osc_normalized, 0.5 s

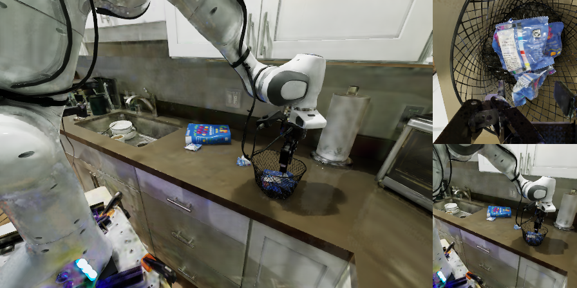R 589 -224 107, 1 0 -100, 98 20 1, 59. Camera 49 -420 448, 63 63 -45, 71 -70 1

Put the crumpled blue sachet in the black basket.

[0.081, 0.333, 0.198, -0.030, -0.038, 0.287, -0.99]
